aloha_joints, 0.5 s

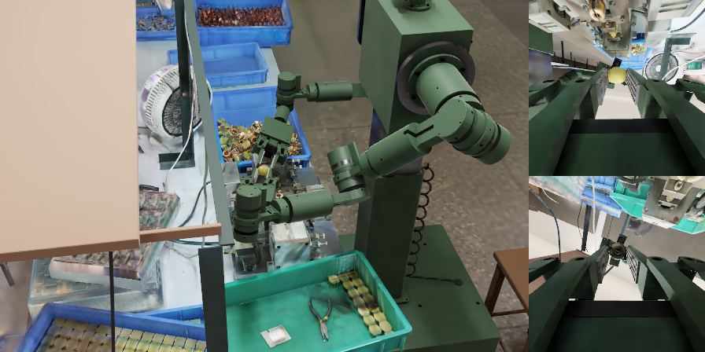R joints 99 -122 91 84 60 -68 -106, 392 61 219, 33 94 6, -89 33 -32, 29. L joints -126 -115 62 -76 -44 125 -96, 404 97 222, -25 -93 -26, 97 -24 -6, 29. Camera 616 1510 1346, -12 -77 -62, -99 15 0
[-2.203, -1.999, 1.088, -1.332, -0.760, 2.183, -1.678, 0.34, 1.723, -2.136, 1.583, 1.466, 1.050, -1.185, -1.857, 0.34]

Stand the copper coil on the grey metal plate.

[-2.203, -1.999, 1.088, -1.333, -0.760, 2.184, -1.679, 0.26, 1.723, -2.136, 1.583, 1.466, 1.050, -1.185, -1.857, 0.54]
